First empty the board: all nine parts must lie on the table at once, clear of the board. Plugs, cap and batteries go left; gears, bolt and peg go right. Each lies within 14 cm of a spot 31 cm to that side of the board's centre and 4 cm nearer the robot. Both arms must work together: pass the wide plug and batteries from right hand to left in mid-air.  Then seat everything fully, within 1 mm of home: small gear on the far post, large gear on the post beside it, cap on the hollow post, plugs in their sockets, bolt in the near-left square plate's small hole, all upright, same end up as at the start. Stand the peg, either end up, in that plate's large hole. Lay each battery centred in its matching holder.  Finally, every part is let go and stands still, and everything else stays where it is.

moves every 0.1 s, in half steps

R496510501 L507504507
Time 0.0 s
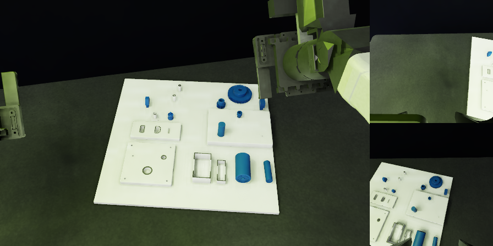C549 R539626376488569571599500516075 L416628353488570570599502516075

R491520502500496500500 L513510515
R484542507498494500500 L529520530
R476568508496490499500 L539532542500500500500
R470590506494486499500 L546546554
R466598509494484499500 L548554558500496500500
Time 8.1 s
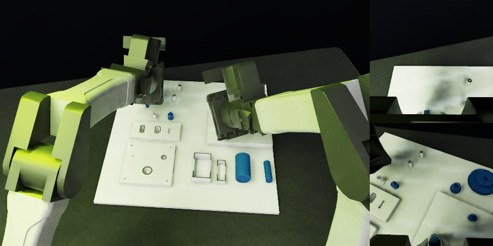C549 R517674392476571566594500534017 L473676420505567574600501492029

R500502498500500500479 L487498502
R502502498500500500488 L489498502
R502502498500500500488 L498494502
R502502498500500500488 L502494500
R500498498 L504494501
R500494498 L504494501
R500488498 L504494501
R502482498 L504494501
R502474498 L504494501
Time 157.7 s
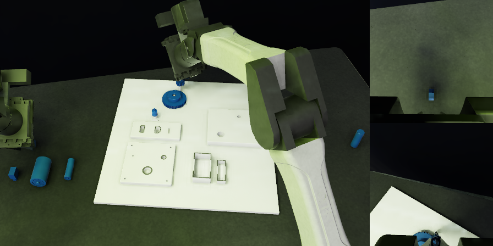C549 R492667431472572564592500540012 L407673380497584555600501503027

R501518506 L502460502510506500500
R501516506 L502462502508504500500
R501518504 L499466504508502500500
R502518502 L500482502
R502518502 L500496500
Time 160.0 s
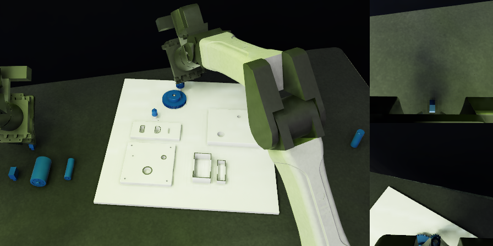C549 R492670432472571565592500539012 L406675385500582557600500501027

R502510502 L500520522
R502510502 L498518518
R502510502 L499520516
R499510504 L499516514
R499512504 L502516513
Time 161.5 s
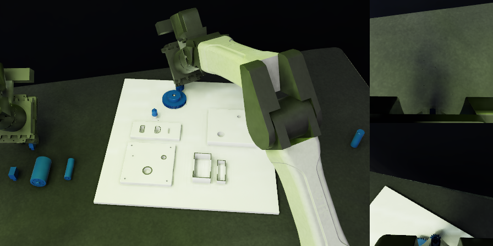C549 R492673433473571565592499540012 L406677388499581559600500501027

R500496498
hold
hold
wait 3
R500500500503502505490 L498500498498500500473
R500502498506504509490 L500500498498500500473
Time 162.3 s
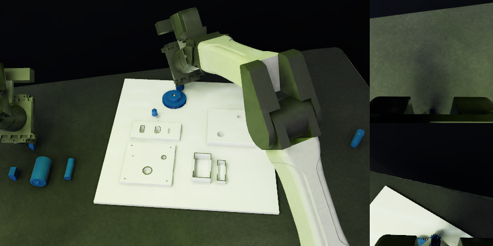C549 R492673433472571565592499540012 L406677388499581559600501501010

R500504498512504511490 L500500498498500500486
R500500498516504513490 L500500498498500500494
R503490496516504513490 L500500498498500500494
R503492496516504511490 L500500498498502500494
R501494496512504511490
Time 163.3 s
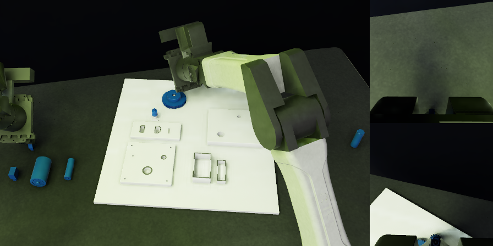C549 R492675433469562572592500539012 L406677388499581558600500501007

R501498496
R501498496
R501498496
R501498496
R499498496
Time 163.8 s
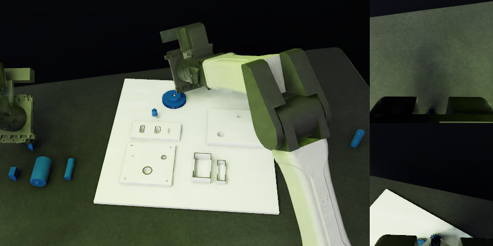C549 R492675433469561573592501538012 L406677387499582558600501501007

R499498496
R499498496
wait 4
R501498496500500500514 L500488500
R501500496500500500512 L500476500
R502500498498500500512 L500452500
R498496502 L500430502
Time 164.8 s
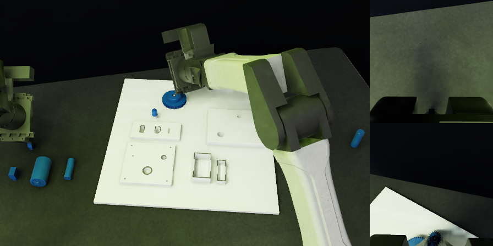C549 R493675432469562572592502538024 L406676387499583556600500501007

R498488502 L508408502
R498480500 L516392501
R500476498 L519392498
R501460494 L547408501504500501494
R503448495 L569428503
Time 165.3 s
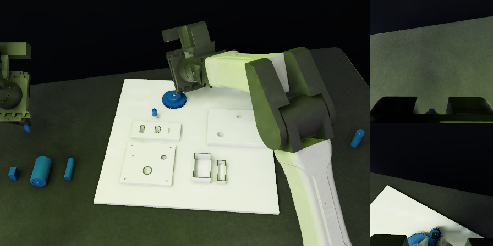C549 R493673430469564570592502539024 L409662390500582557600501499007

R503440495 L585444503500500500494
R514432489508502502500 L591458502498500498494
R526430483508504502500 L587464505
R535432476508506502500 L582470508502494498494
R524448491508504502500 L552476504504492501494
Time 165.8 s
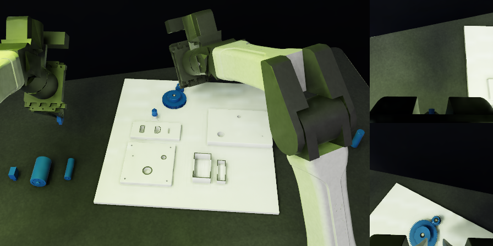C549 R496663423469565570592502539024 L428658391503583555600500494007

R540468485508506502500 L554482507502494500494
R557484479506508499500 L559486510502494500494
R574494466504510499500 L575486515502494500494
R553482492510510500500 L559492512502494498494
R549470498514508503500 L564498508
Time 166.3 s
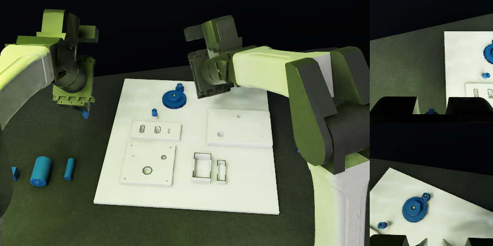C549 R507663414473569567594503535024 L442657393504583556600501492007

R550468496516508503500 L564500508498494498494
R563476480514508501500 L573498514498494500494
R549476498514506501500 L555496511
R549474501516506499500 L562498506
R551476498516506499500 L564500505498494500494
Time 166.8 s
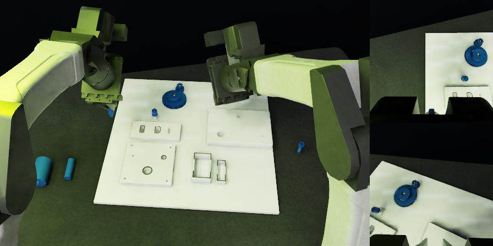C549 R517663406476569568595504531024 L455657395505584555600501490007

R565482480515506499500 L573502512498494500494
R550478496515506499500 L553502509
R551474500516506499500 L549522501
R552476496516504499500 L537540499498494500494
R565484480513504496500 L538554505498494500494
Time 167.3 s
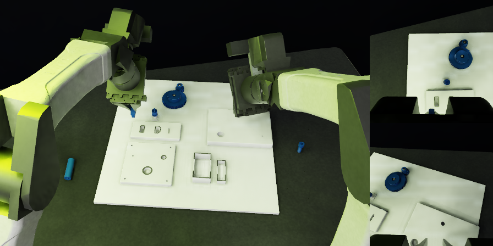C549 R528662397479570568596504526024 L467660397505585553599501490007

R576484478511506496500 L525562509500494500494
R576482478511506496500 L519558508502494498494
R573486474511506496500 L511550508507494497494
R574492468509504496500 L504536511507494497494
R574496466507504493500 L504524513509494498494
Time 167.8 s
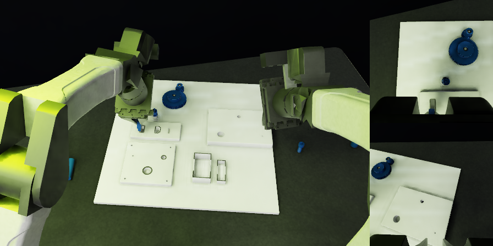C549 R543661388483569570598504520024 L469671396504586551600501490007

R574496466505504493500 L504516513507496497494
R570502467505502493500 L502510509507496497494
R565508470505502495500 L503508507504496499494
R556512476505500495500 L501510504504496499494
R544512484503498495500 L502508502
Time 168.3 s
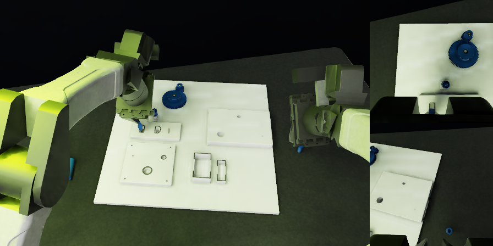C549 R556664378487571570599504515024 L469671397505585553600501490007

R534512494505496493500 L502508502
R528510502507496493500 L500508502
R526510503509496494500 L502504502
R524504511511498494500 L502500502
R523498517514498493500 L502498502
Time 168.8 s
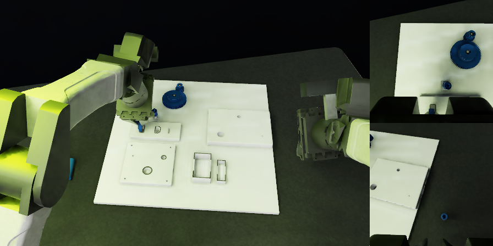C549 R559668373486573567599505516024 L469673398504584554600501492007

R524492523516498493500
R524494523516498493500 L502496498
R526494523516500493500 L502494500
R522492525514500493500 L502494500
R517490526514498493500 L500494500
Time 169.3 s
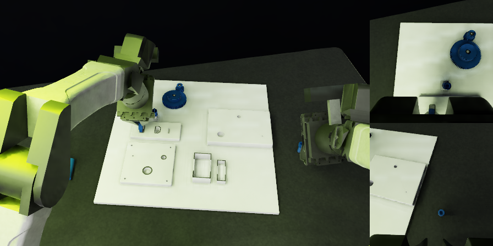C549 R561670372485573567599505516024 L469673398504584554600500492007

R517486530514498491500 L500494500
R517486528514500493500 L500494500
R517488528514500493500 L500494500
R517486528514500493500 L500494500
R513488525512500492500 L500496500
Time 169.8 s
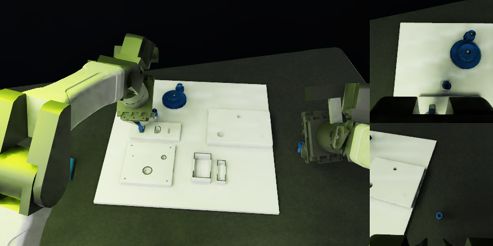C549 R562669373486571569598503517024 L469673398504584554600500492007

R511492518509500496500 L500496500
R508498512505502497500 L500496500
R505502505 L500496500
R502506500 L500496500
R500508498 L500496500
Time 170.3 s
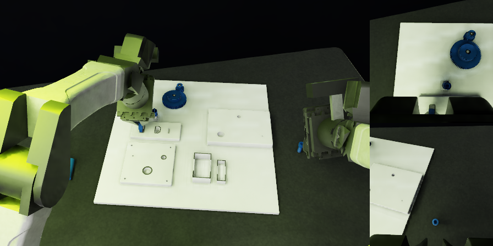C549 R563668376487568572599501517024 L469673398504584554600500492007

R501508496 L500496500
R499504496 L500496500
L500496500
L500496500
hold
L500496500
L500496500
L500496500
R496506507500500500509 L502496500500498498494
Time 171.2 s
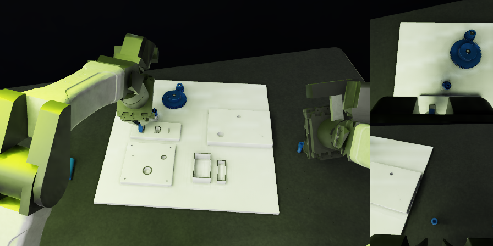C549 R563668376488569572599500516026 L469673397504584554600501492007

R494510519500500500509 L502496500501496496494
R493516533 L502498500
R491514547 L502500500
R493496546506498499500
R498488553513498498500 L502502500
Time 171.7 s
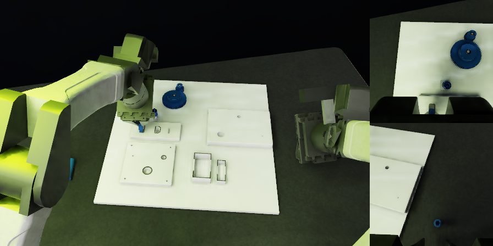C549 R562675377487573567599502516033 L469673397504584554600500493007

R500486553515500499500 L502506500
R499490547513500498500 L500506502
R497496538511498498500 L500508502
R497492534511498498500 L502510502
R499492535513498498500 L502510502
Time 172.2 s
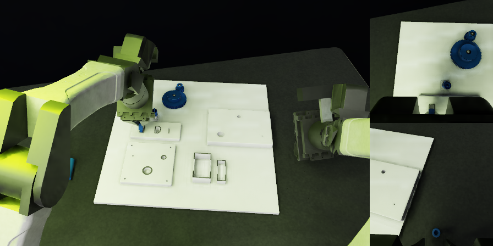C549 R561677380487572568599502516033 L469673397504584554600500494007

R498492530511498498500 L502512502
R499494526511498498500 L502514502504500499494
R497492524509498498500 L501516504
R498492520508498500500 L502518502
R497492518506500499500 L501516504504500499494
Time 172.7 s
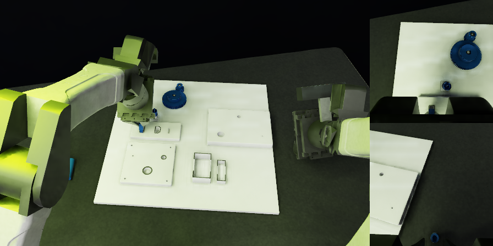C549 R562677382488571570599501516033 L469674398504584555600499494007

R497492516506498499500 L499518504504500499494
R497492516 L500520502
R497494516 L500522500
R495494513 L498522500
R496494509 L498520498
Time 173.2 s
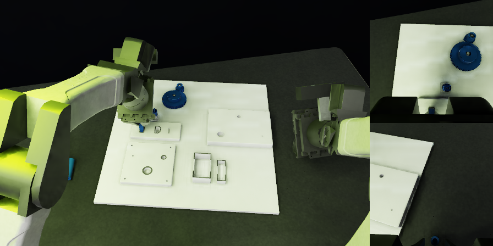C549 R561677383487570571599501517033 L469674398504582556600499494007

R498492508 L498518498
R501494506 L498518498
R501494504 L500516498
R501496504 L500514498
R501496504 L498510498
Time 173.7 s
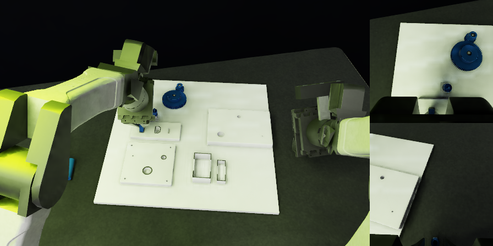C549 R561677383487569571599500517033 L469675398504582557600499494007

R500496502 L500510498
L500508498
L500506498
L500506498
L500506498
L500506498
L500506498
L500506498
L500506498
L500506498
L500506500
L500506498
R500500498500500500468 L500502500500500500517
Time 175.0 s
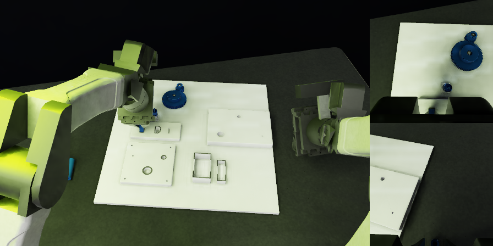C549 R561676384487569572599500517026 L469676398505582557600499494007

R500500498500500500468 L500500500500500500517
R500500498500500500481 L500500500500500500516
R500500498500502500491
R500500498500502500491 L499490496
R500500498500502500491 L499478494
R500490498 L498456489
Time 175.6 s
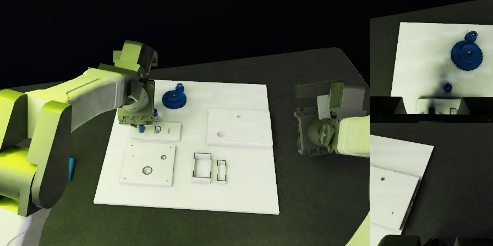C549 R561676384487569572599501517009 L469676398504583556600499494023

R500478498 L495432485
R500456498 L479404473
R500434500 L461376468507498497500
R487424502500498500491 L441382466511496496500
R474428499498496500491 L423414458509496498500
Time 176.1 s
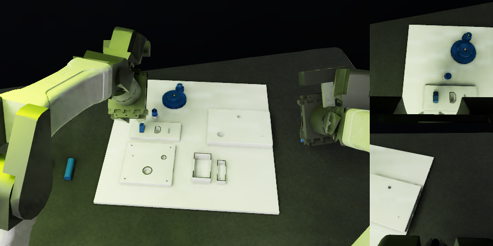C549 R560666385487567573598500518009 L465663392504583556600498494023

R463442489492494500491 L409456454
R445468481488492500491 L407484455502498502500
R433486477486490497491 L414488461
R423496477486488497491 L423476468510502502500
R422500481488488498491 L425460477514502501500
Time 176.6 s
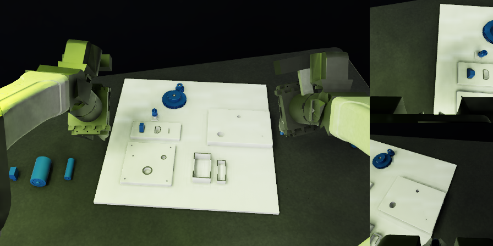C549 R546660383479570569596501529009 L447665380500586551600500499023

R425496487491490496491 L424456481516502499500
R426494492493492495491 L423460479516502499500
R424496493495492495491 L420466474514502501500
R426502494493492495491 L420470472514502501500
R428508492491492496491 L424472473514502501500
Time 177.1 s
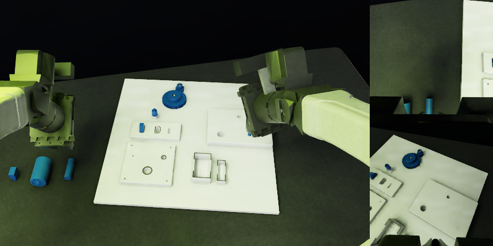C549 R528658381471571564591500540009 L431664372499585553600500501023

R428514494489492496491 L422472472514502501500
R426514492489492494491 L421472474514504503500
R424514493491492494491 L421474474512504502500
R424512493491492494491 L426482473512504502500
R424512495491492494491 L428490473512504502500
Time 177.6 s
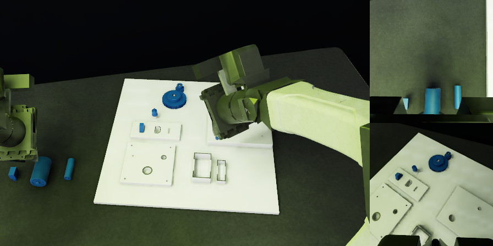C549 R510658379466574558586501550009 L415664364498584554600499504023

R425512495491492494491 L434496473511506504500
R424512493491490494491 L447500481511506504500
R424514493491490492491 L457502491513508505500
R426516494491490492491 L465500499513508505500
R430526492491490492491 L473494505513506505500
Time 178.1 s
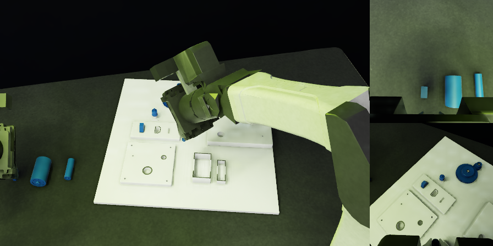C549 R493658377461576552580501560009 L406669358499584554600499503023

R440536492491492492491 L478488508513504505500
R452542495493494493491 L484486511511504504500
R464538497493496493491 L488486510509502504500
R479536502497500495491 L488486510509502504500
R488532508 L490486508507502504500
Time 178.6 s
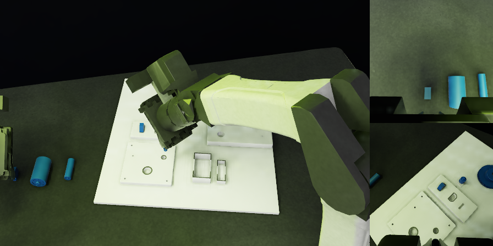C549 R484664375460579546577502564009 L404670358499583556600500502023

R494532509 L491486506508502502500
R494536509 L491486504508500502500
R497540504 L491486504508500502500
R500544500 L493488505505500503500
R502546498497502495491 L495486505
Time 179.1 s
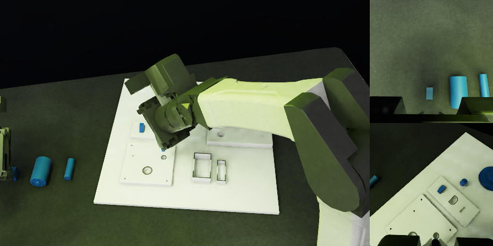C549 R483666377459578548577502564009 L403669358499582557600500502023

R502546498 L497488505
R502540498 L497490504
R504534499 L499494504
R504528499
R502526498
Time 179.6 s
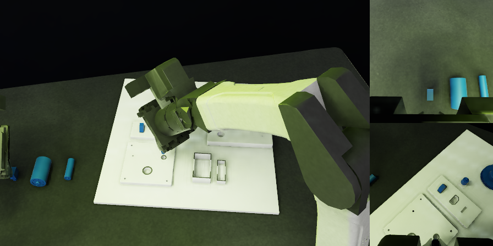C549 R483668377459578548577502564009 L403668359499581558600501501023

R504528499
R505528497
R505526497
R505518497
R500504500
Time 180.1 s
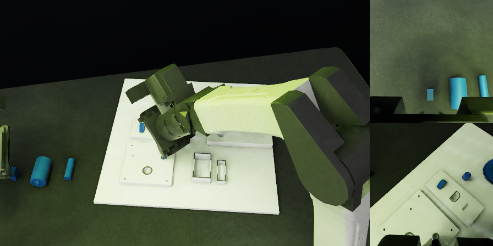C549 R484672376461580547578501563009 L403668359499581558600501501023

hold
R498496502
R500496502
hold
hold
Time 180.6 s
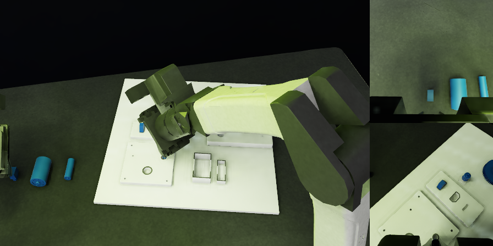C549 R483672376461579547578501563009 L403668359499581558600501501023

hold
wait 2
R500500502502498498491 L498508508500500500509
L499514516500500500509
R500502502 L497524528500500500505
R500504502 L495532536
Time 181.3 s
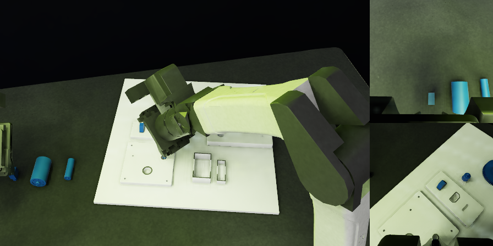C549 R483671376461579547578501563009 L402669361499581558600501501033

R500504502 L497528528
R500506500 L499526526
R500510500 L500524522
R502510500 L500522522
R502512498 L501526516
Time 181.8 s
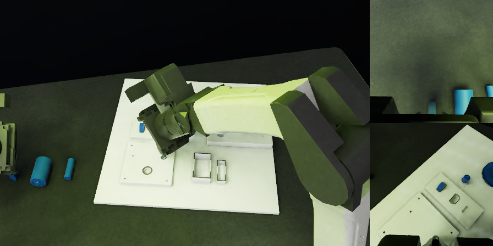C549 R483671377461578548578501563009 L402673365499581558600500501033

R502514498 L500524512
R503516496 L500522510
R503516496 L501524506
R503518496 L502526502
R502520498502496498491 L504524501
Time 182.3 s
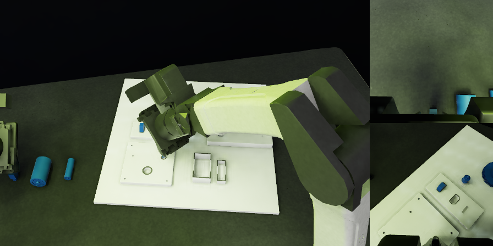C549 R483671377460578548578501563009 L402674367499580560600501501033

R502520498504496501491 L505522497
R502520498509496506491 L505522495
R500514500514498511491 L505522495
R503512496516498511491 L505522493
R500500500518498514491 L506520491
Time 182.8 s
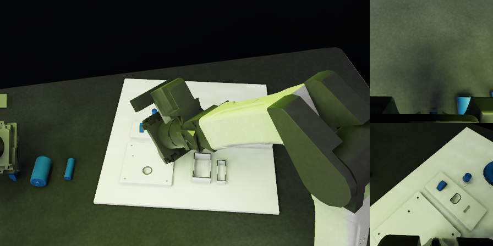C549 R483675377456572553577500563009 L402676367499580560600501501033

R500498500513498509491 L506516491
R498498500507498505491 L503508495
hold
hold
hold
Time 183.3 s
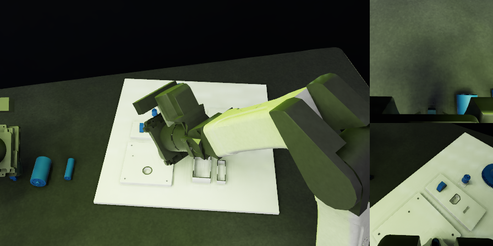C549 R483675377454569556577500563009 L402677366499581559600501501033

R500498500502498500518 L500500500500500500468
R500498500502498500518 L500500500500500500468
R500498500502498500517 L500500500500500500482
L500500498498500500491
L500500498498500500491
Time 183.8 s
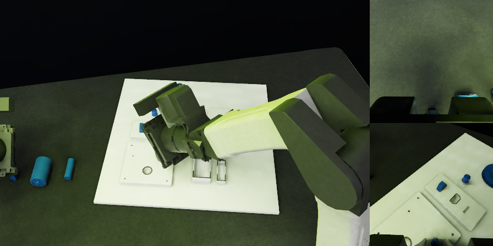C549 R483676377454569556577500564027 L402677366498581559600501502009

L500500500498500500491
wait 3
R503486496
R505476495
R511454488 L500488498
R516436481496502499500 L500476498
R535422476494506499500 L500452500
